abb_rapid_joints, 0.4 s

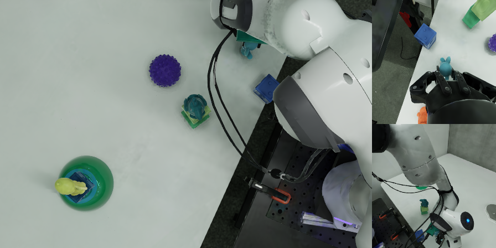R joints -19 41 -18 -125 40 140 3, 360 -259 58, -10 33 -94, 96 28 0, 36. Camera 415 59 1363, 1 -4 -100, -92 -40 0
MoveAbsJ [-19.0,40.7,-18.3,-125.1,39.6,140.5,3.2], vmax, fine, tool0;
g_MoveTo 35.9;

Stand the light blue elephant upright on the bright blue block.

MoveAbsJ [-13.4,29.6,-22.1,-132.7,27.7,139.7,-1.1], vmax, fine, tool0;
g_MoveTo 0.2;
